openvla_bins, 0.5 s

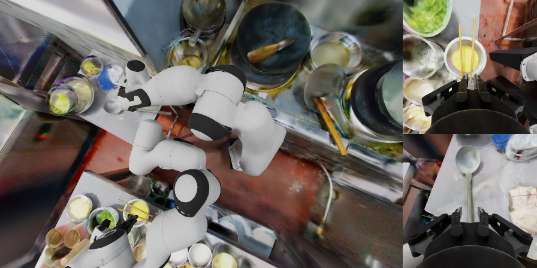R -400 -202 812, -39 25 88, 17 -93 34, 42. L -374 482 703, 8 13 99, 34 -94 10, 18. Camera 864, -7 -12 -99

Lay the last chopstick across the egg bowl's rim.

128 128 128 128 128 128 126 127 128 128 128 128 128 53
